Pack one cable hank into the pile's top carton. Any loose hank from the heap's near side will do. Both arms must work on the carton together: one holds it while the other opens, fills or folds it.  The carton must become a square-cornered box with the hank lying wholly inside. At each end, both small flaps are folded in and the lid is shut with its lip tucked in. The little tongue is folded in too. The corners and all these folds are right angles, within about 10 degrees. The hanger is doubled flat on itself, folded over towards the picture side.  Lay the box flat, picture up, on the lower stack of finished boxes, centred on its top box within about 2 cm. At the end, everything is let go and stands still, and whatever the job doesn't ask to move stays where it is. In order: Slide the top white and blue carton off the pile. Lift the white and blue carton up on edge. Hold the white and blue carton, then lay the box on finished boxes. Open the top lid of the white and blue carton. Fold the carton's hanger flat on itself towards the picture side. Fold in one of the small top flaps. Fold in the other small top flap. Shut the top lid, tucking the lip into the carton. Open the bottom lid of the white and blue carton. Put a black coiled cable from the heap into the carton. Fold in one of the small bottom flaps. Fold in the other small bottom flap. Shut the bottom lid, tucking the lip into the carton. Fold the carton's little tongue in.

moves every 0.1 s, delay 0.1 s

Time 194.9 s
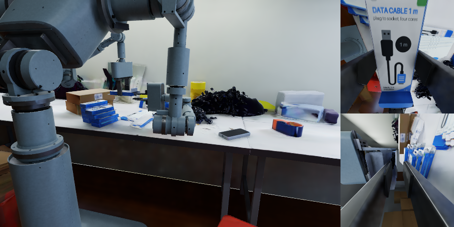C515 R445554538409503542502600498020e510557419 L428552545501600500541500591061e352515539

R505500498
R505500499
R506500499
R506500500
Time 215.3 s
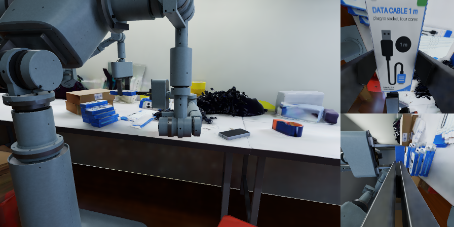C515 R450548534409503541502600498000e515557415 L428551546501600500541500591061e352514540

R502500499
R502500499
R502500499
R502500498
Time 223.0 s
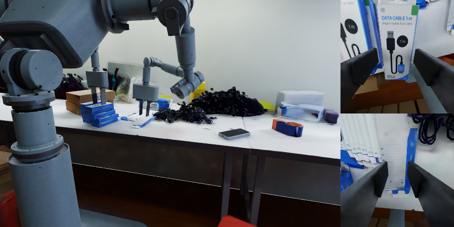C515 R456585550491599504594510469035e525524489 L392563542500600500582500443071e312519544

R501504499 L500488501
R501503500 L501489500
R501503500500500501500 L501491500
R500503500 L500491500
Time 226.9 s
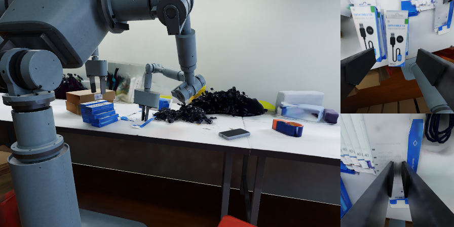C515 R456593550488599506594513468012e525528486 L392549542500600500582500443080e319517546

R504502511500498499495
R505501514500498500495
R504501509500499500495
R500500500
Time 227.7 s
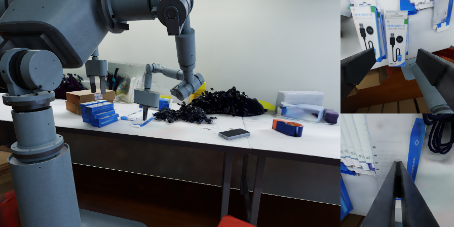C515 R456593553488599506595513471000e524526487 L392549542500600500582500443080e319517546

hold
hold
R500501502500500500540
R501500504500499500540
R501500503500499500540
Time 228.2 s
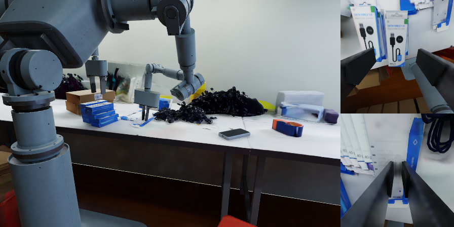C515 R457593553489599505595512471025e525526487 L392549542500600500582500443080e319517546

R501500503500500500534
R501500504500499500519
R501500504
R501499503
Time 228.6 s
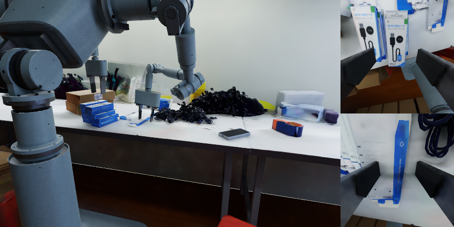C515 R457594555489599505596512473070e525526488 L392549542500600500582500443080e319517546

R501500502
R501500502
R501500502
R501500503
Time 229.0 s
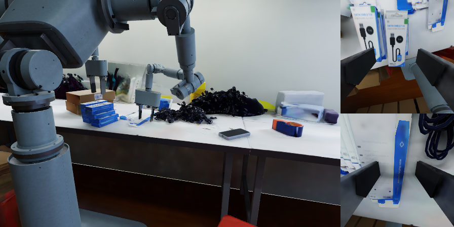C515 R458594555489599505596512473070e524525488 L392549542500600500582500443080e319517546

R501500503
hold
R500500501
R501500502500499500500
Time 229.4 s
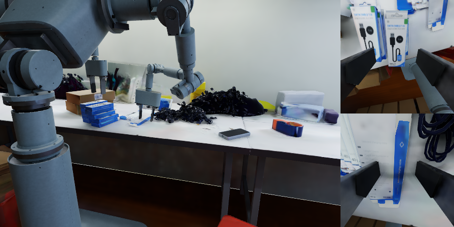C515 R458594556489599505596512473070e524525489 L392549542500600500582500443080e319517546

R501500503
R501500503
R501500503
R500500502
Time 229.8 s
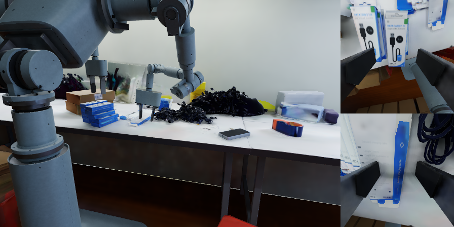C515 R458594557489599505596512474070e524524489 L392549542500600500582500443080e319517546

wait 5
R500500500500499499500
R501501500500499498500
R500500501500500498500
R501500497
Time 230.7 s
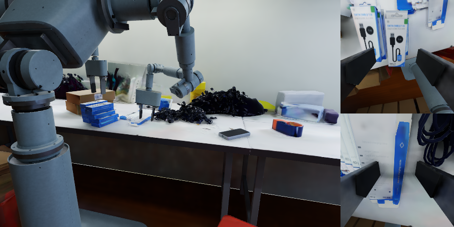C515 R458593558490599505596511474070e524524490 L392549542500600500582500443080e319517546

R502500495
R501501495
R502501495500500499495
R502500495500500499495
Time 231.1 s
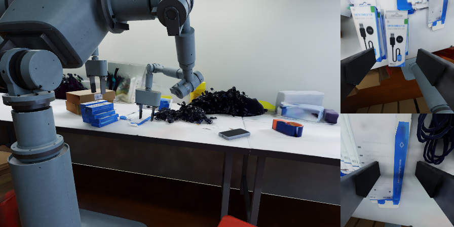C515 R458593557490599505596511474068e524524489 L392549542500600500582500443080e319517546

R501500496500499500495
R502500497
R502500497
R502501497
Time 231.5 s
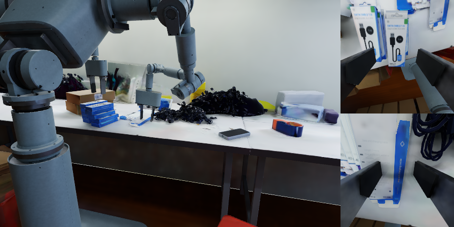C515 R459594555490599505596511474062e525525488 L392549542500600500582500443080e319517546

R502500497
R502500498
R502501498
R502500498
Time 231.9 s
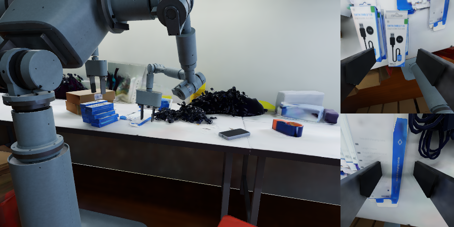C515 R460594554490599505596511474062e526525487 L392549542500600500582500443080e319517546

hold
R501500498499500499495
R501501498
R501500498
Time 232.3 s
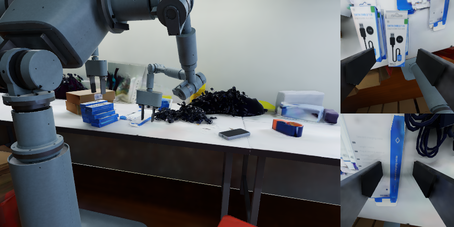C515 R461594553491599505596510473058e527526487 L392549542500600500582500443080e319517546

R502500498
R502500498
R502500498
R501501498
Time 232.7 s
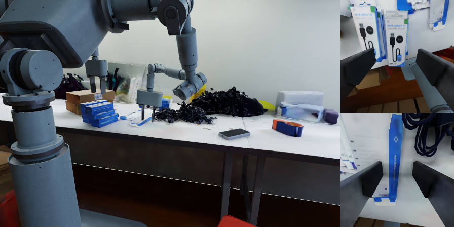C515 R461594553491599505596510473058e527526487 L392549542500600500582500443080e319517546

hold
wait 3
R500494500
R501488500
R500487500
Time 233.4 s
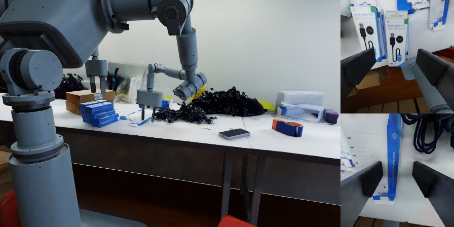C515 R461593552491600504596510474058e527526487 L392549542500600500582500443080e319517546

R497490504500499500495
R493493508500499499495
R492493510
R494495506
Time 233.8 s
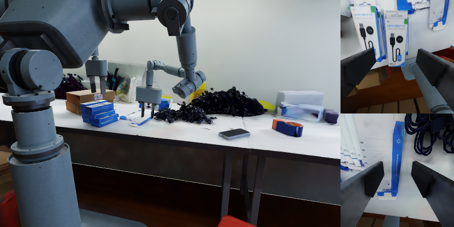C515 R459588554492600504596509474053e525523490 L392549542500600500582500443080e319517546

R495498506500500499495
R492499509500500499495
R490498511500499499493
R490499511499499499493
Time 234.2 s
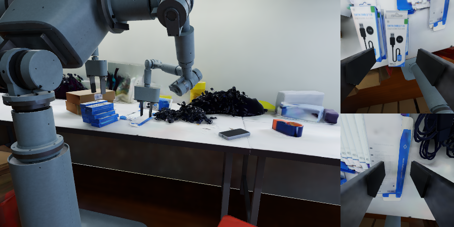C515 R457588557493600503596507474047e522521492 L392549542500600500582500443080e319517546

R491499510499500499493
R491498510500500499493
R490498511500499499493
R490498511499499499493
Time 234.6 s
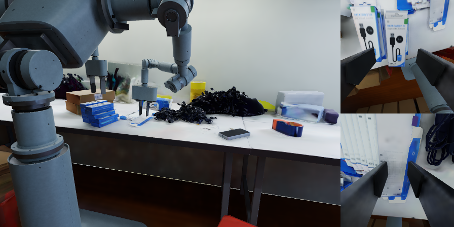C515 R454588561495600502597506475037e516518496 L392549542500600500582500443080e319517546

R491498511499499499493
R491498510500499499493e490486511
R490498510500500499493e490485511
R491498510500500499493
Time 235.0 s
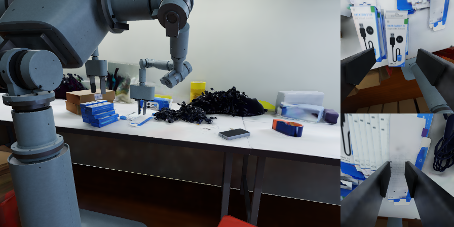C515 R450587567496600501597504475025e510512501 L392549542500600500582500443080e319517546

R491498510500499499493
R492499510499499499493
R492498509499500499493
R494498506500500499495
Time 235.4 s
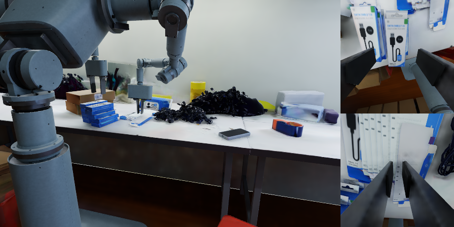C515 R447587570497600500597503476015e505508504 L392549542500600500582500443080e319517546

R494499506500500499494
R495500506500500499495
R494499506500499499495
R495499506500499500495e492487506
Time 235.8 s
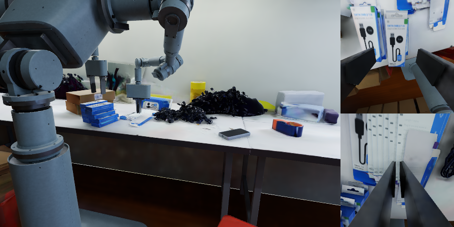C515 R444587573499600500597501476004e500505506 L392549542500600500582500443080e319517546

R496499505e494488506
R498499505
R497500504500500499500
R496500503
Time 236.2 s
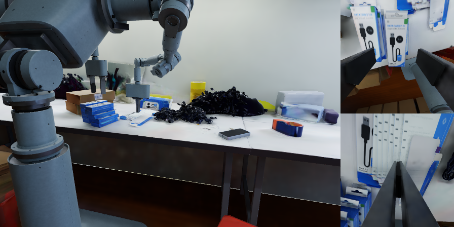C515 R443586575499600500597501476000e498501508 L392549542500600500582500443080e319517546

R497499503
R498499503
R498500503499500499500
R498501502e493494502
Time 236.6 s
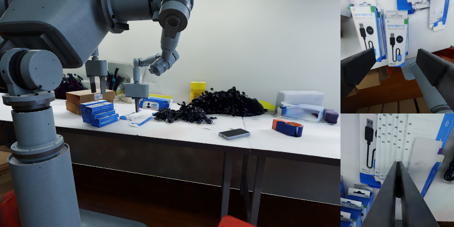C515 R442587576500600500597500476000e495499509 L392549542500600500582500443080e319517546

R498501501
R499502501
R499502501
R500502501
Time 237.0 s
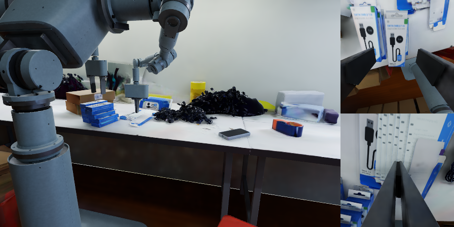C515 R441587577500600499597500476000e493497509 L392549542500600500582500443080e319517546

hold
R500501501
R499502501
R499502501
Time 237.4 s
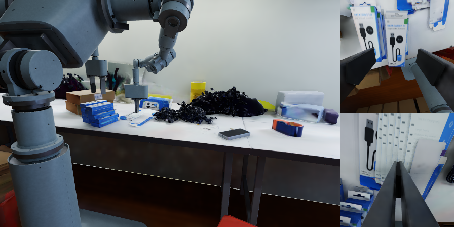C515 R441588577500600499597500476000e492497509 L392549542500600500582500443080e319517546

R499502501
R500502501
R500502500
R499501500
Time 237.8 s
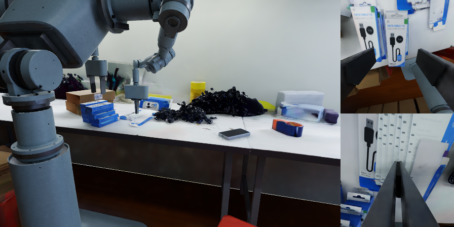C515 R441589577500600499597500476000e491497509 L392549542500600500582500443080e319517546

hold
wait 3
R500501500
R500502500
R500503500
